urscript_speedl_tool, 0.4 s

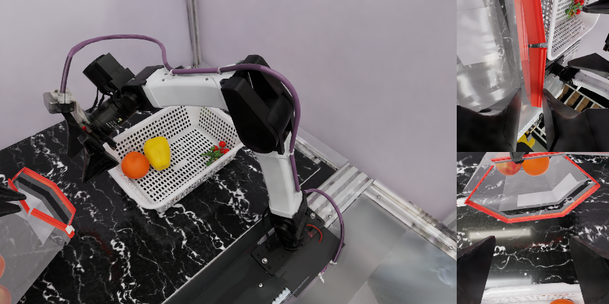R -323 495 381, -72 34 -61, -63 5 77, 87. L -414 492 287, 52 67 53, 46 -74 49, 25. Camera 698, 0 77 64, 100 0 0

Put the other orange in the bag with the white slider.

speedl(in_tool([-0.057, 0.028, -0.083, -0.29, -0.36, -0.03]), a=5) # right
rq_move(0) # right
speedl(in_tool([0.000, 0.000, 0.000, 0.00, 0.00, 0.00]), a=5) # left
rq_move(255) # left
